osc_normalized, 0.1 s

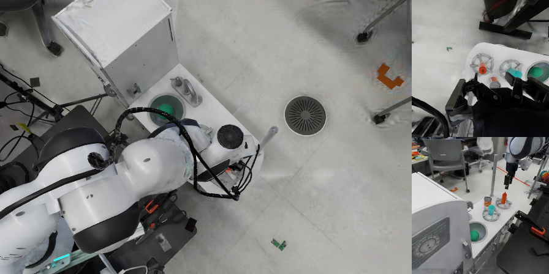R 561 -156 192, -3 -2 -100, -26 97 -1, 78. Camera 391 -257 1376, 15 17 -97, 75 -66 0

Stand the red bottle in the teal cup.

[0.015, -0.012, -0.042, 0.005, -0.006, 0.017, -0.77]
